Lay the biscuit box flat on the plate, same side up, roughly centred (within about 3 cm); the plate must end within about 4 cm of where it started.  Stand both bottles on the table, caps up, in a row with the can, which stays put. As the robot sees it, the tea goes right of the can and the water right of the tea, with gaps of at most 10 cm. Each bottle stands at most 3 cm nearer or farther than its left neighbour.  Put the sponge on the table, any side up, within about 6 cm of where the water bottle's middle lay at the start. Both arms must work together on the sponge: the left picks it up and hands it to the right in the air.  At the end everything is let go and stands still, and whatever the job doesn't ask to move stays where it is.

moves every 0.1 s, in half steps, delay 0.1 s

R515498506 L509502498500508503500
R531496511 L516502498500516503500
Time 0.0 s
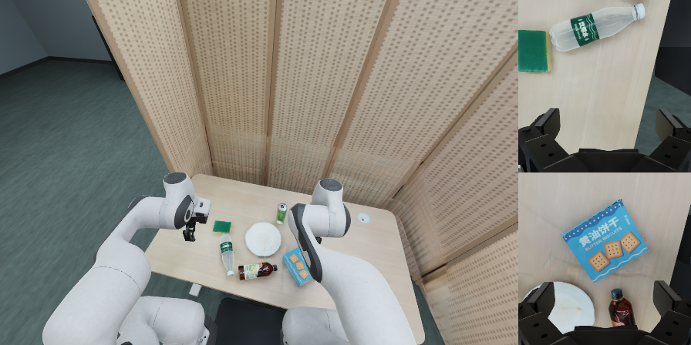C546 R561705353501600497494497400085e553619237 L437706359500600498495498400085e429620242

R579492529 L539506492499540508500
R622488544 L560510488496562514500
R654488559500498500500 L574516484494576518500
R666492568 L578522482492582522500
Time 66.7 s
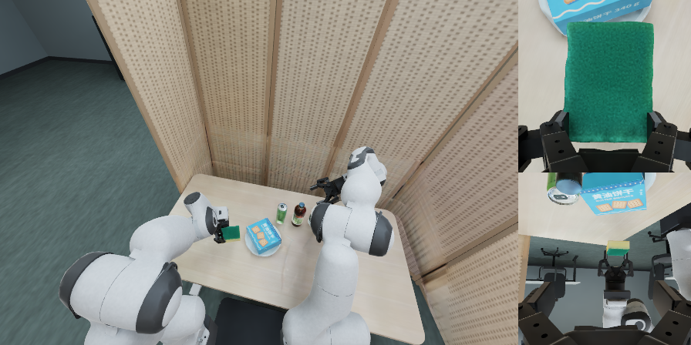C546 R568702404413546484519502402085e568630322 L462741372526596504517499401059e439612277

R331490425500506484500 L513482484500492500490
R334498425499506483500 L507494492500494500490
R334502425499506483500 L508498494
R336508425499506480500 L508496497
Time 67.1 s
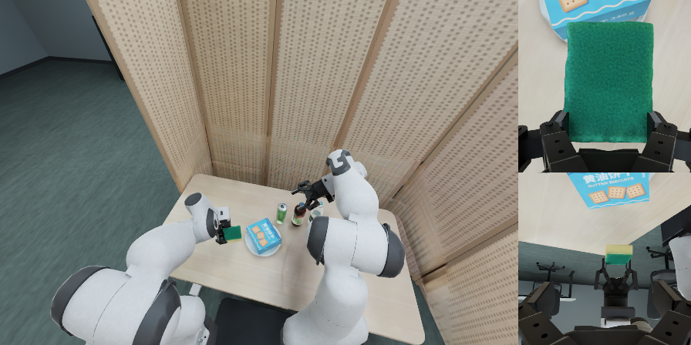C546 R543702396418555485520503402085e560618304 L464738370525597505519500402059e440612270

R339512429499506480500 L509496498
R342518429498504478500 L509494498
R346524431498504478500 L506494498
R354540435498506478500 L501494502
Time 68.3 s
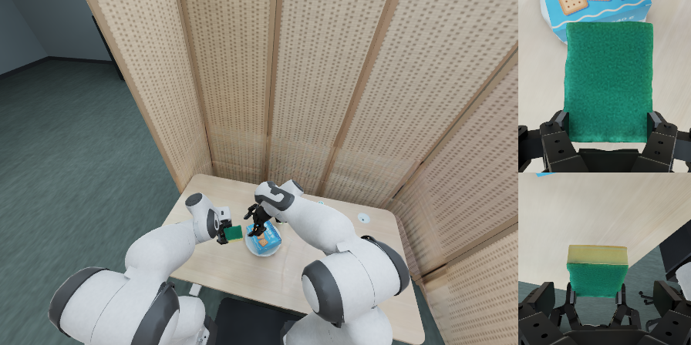C546 R489724373437576484525501403085e553612285 L465738370526596505521500402059e439612269

R490506516497510505500
R490506513497510505500
R490506513497508505500
R493508511497506502500
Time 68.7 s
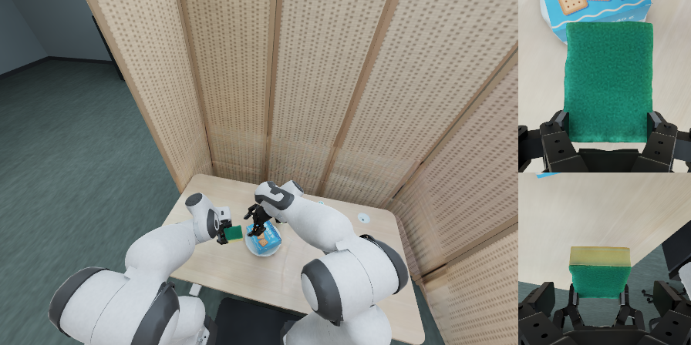C546 R489724374435575485523501403085e553612286 L465738370526596505521500402059e439612269

R496508508
R496506508
R497502505
R497498505
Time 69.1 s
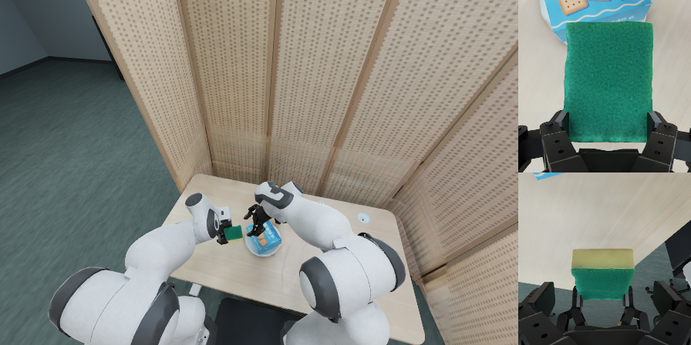C546 R489725374435574486521500402085e552612287 L465738370526596505521500402059e439612269

R498496504
R498496501
hold
hold
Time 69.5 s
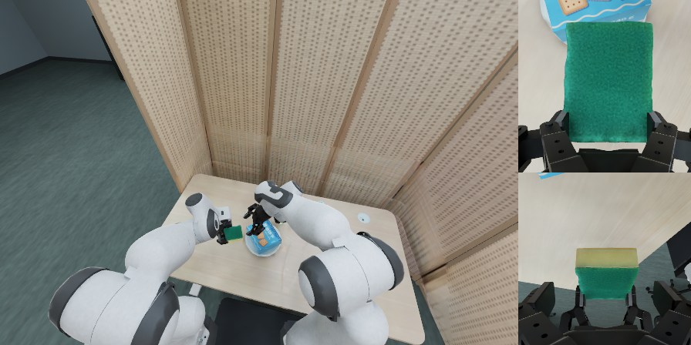C546 R488725375435574486521500402085e552613287 L465738370526597505521500402059e439612269

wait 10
R499504496
R495510494498500501500
R483524491498500504500
R472538487
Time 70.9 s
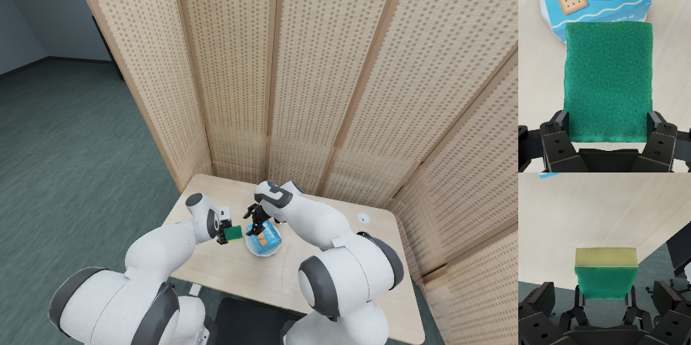C546 R488725375434574486521500402085e551613288 L465738370525597505521500402059e439612269

R464550487
R464552490
R469546496
R473538498
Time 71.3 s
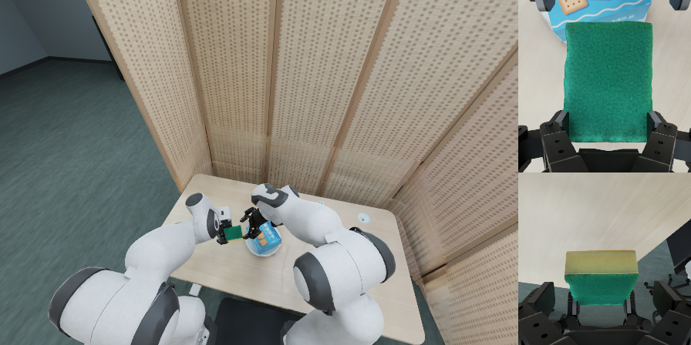C546 R483730373433572484521498402085e549613291 L465738370525597505521500402059e439612269

R476530501
R477524503
R480520503
R481520505
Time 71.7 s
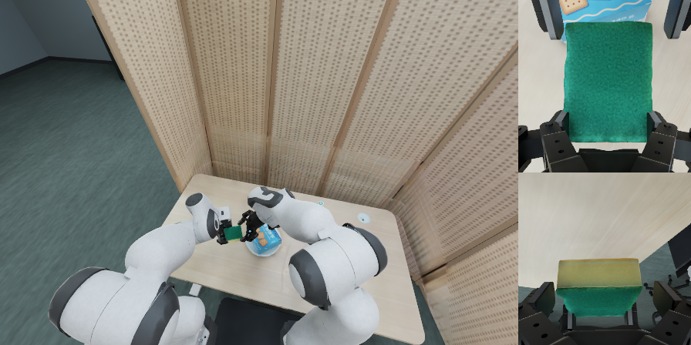C546 R480734372433572484521498402085e547614293 L465738370525597505521500402059e439612269

R484516505
R484518505
R482518506
R485516507
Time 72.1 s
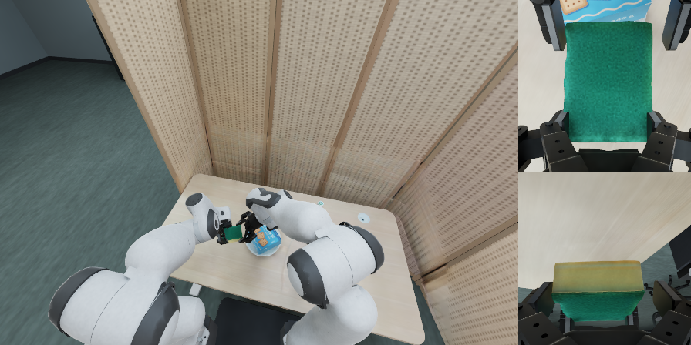C546 R479736371433572484521498402085e546615294 L465738370525597505521500402059e439612269

R488514507
R490510510
R493508511
R493506511
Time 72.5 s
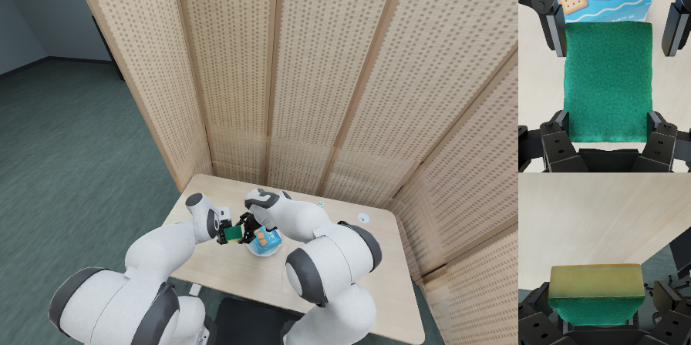C546 R478737371433572484522498402085e545615295 L465738370525597505521500402059e439612269

R493506511
R492506509
R495504507
R498502504
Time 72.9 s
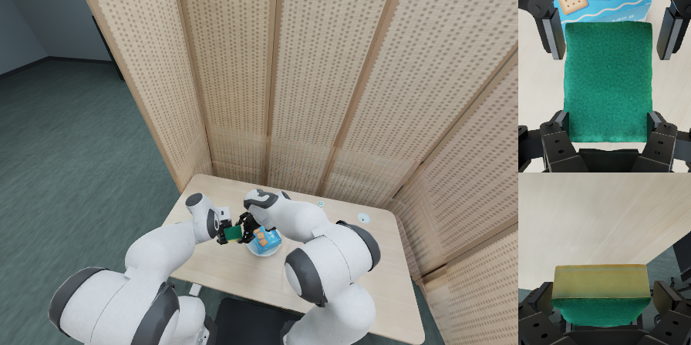C546 R477738371433573485521499402085e545615295 L465738370525597505521500402059e439612269

hold
R504498502
hold
hold
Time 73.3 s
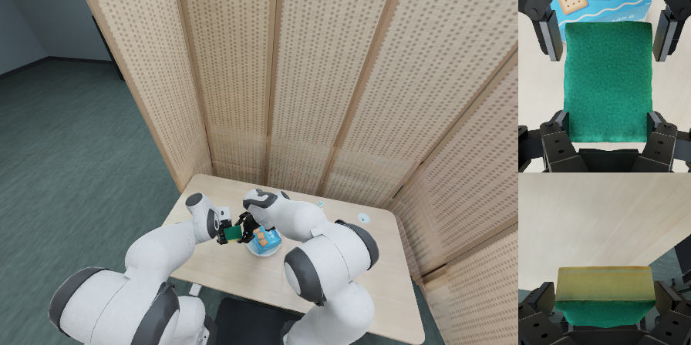C546 R477738372433573485521500402085e545615295 L465738370525597505521500402059e439612269

hold
hold
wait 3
R500498497498500501460
R500498497498500501460
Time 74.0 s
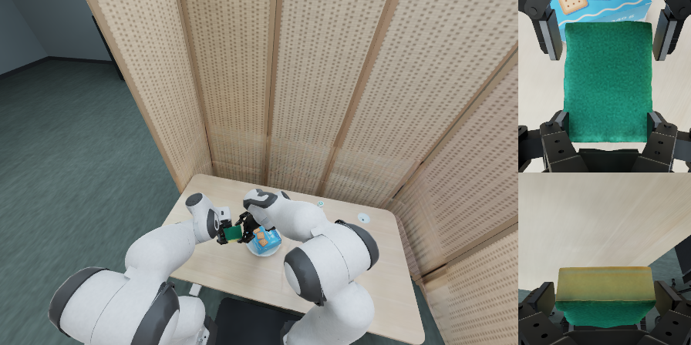C546 R477738372433573486521500402084e545615295 L465738370525597505521500402059e439612269

R500498497498500501460
R502498499498500501460
R502500499500500500460 L504498499
R502500499500500500460 L504498499
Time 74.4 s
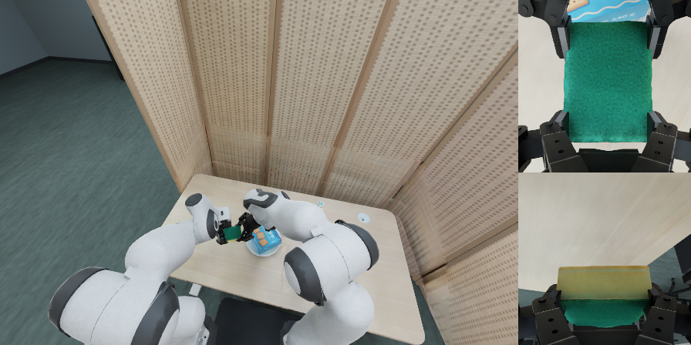C546 R477738372433573485521500402060e545615296 L464738370525597506521500402059e439612269

R502500499500500500460 L504498499
L504498499
L504498499
L504498499
L504498499
L504498499
L504498499
L504498499499500498526
L504498499499500498526
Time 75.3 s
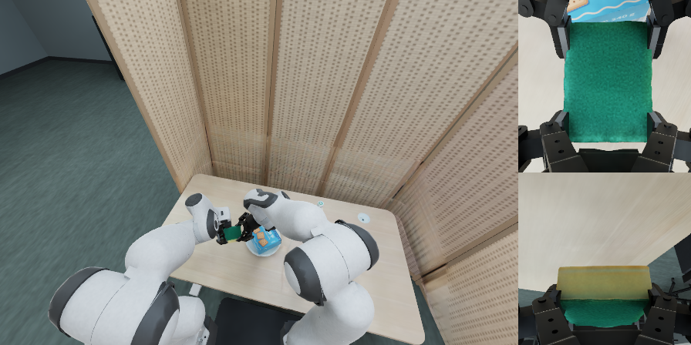C546 R477738372433573485521500402060e545615296 L464738370525597506521500402059e439612269

L504498499499500498526
L503498500500500500519
L503500500500500500508
hold
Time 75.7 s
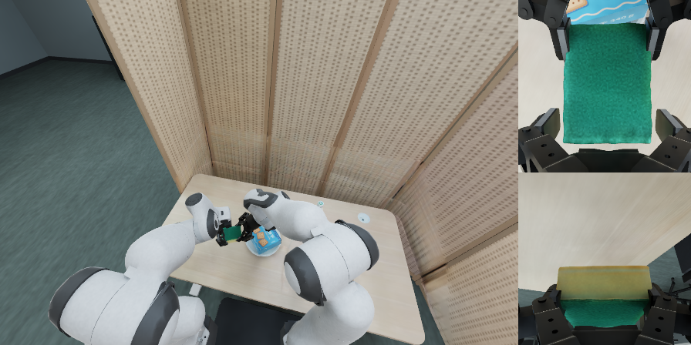C546 R477738372433573485521500402060e545615296 L464738370525597505521500402085e439612269

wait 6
L497490500
L494478499
L483446498
L469414496
L428398499502498506500
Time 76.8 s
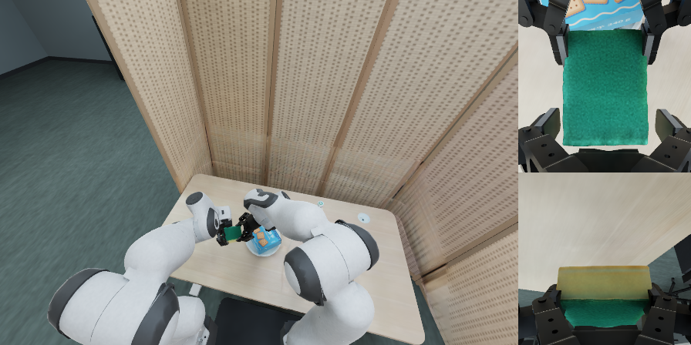C546 R477738372433573485521500402060e545615296 L466735369526596504520498402085e439612267

L390394500501496512500
R496506498502492496490 L356412502501494514500
R493512498503486495490 L337430504498494517500
R485534494509462485490 L331446506498498517500
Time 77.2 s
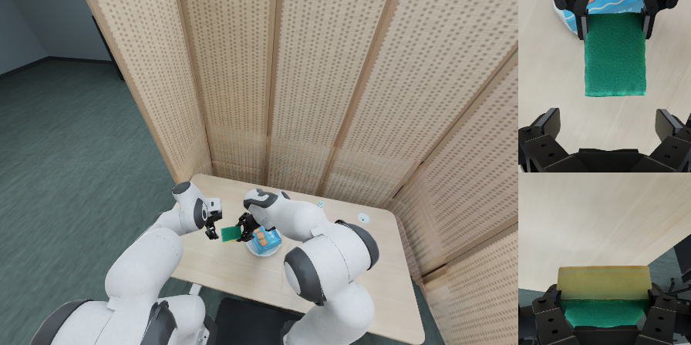C546 R477738372433573485522500403060e544615296 L452722370523597504520499402085e440614258

R479552493512442480490 L330454507496500518500
R469568499511426479490 L364464506497502515500
R461580505508418481490 L396472504497502512500
R456590509505416483490 L440484502496502508500
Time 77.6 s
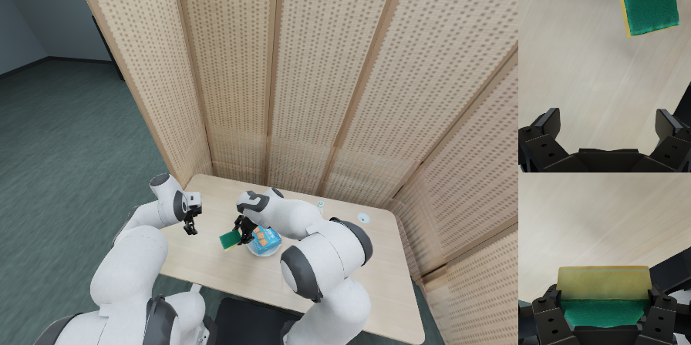C546 R476742368446580473549504413060e542617299 L430715372516599504522501402085e441615257

R457594511502414486490 L464492500497502505500
R457594511495414491490 L479498499
R460592511492412493490 L479500499
R462592513486414498490 L479500499
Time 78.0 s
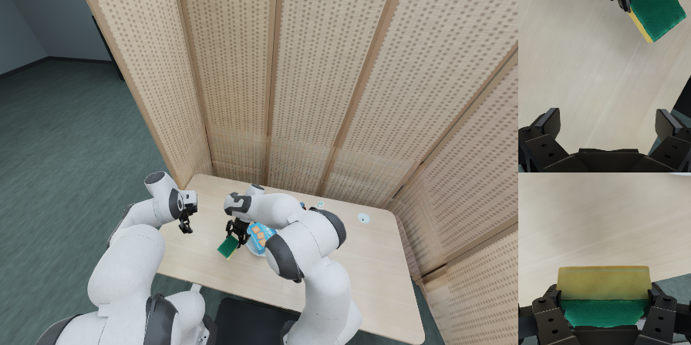C546 R471753366466582455581502442060e533625311 L427713372514599504522501403085e442615257

R462594513483414501490 L479500499
R466596514481426502490 L483500501
R468600518481438502490 L488500501
R478592520487458500490 L494502502
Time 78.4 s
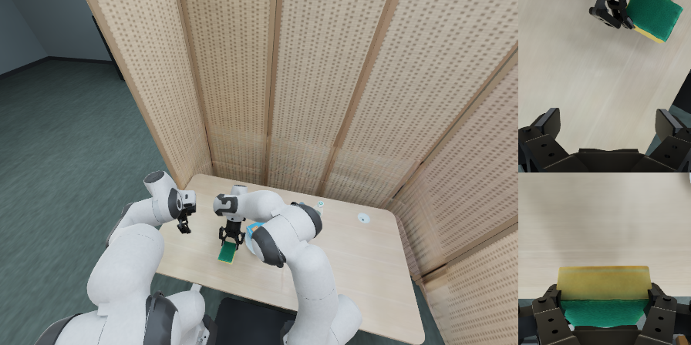C546 R467764364486578438598501479060e524638323 L425713371513599503522500402085e441614258

R486582521492472499490
R492560519496484498490
R498538517499490496490
R500520516501492494490
